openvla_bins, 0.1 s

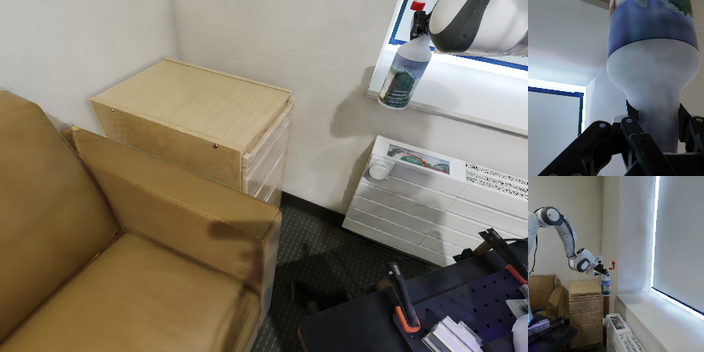R 394 -351 698, -4 -9 100, -100 -5 -5, 36. Camera 483, 5 -72 -70

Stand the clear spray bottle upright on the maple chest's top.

119 130 127 128 126 126 1
